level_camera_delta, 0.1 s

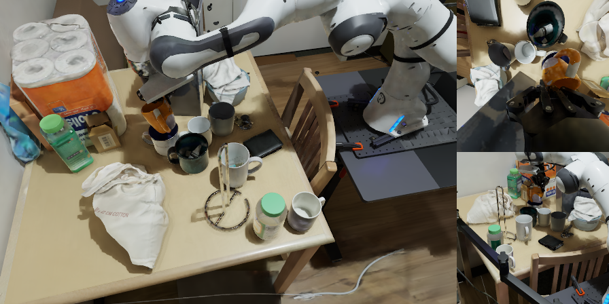R -197 629 654, 6 98 19, -85 15 -51, 9. Camera 802, -1 81 59, 100 1 0

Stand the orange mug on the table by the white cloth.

R524468499499499501491
